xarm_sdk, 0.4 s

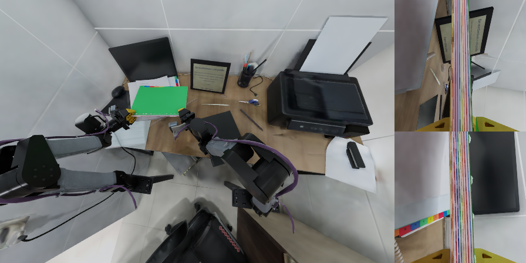R 377 91 127, 71 70 -11, 17 -1 99, 9. L 348 336 134, 77 -63 -14, 17 -1 99, 9. Camera 102 -59 628, 33 9 -94, 11 -99 -6
right.set_servo_cartesian([376.7, 90.8, 126.6, 96.5, -7.0, 133.9])
right.set_gripper_position(86)
left.set_servo_cartesian([348.1, 336.5, 133.8, 97.9, 5.6, 51.4])
left.set_gripper_position(86)

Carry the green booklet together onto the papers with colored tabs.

right.set_servo_cartesian([379.8, 102.0, 134.8, 93.3, -5.9, 136.9])
right.set_gripper_position(0)
left.set_servo_cartesian([353.8, 342.4, 146.8, 96.1, 2.4, 51.4])
left.set_gripper_position(0)
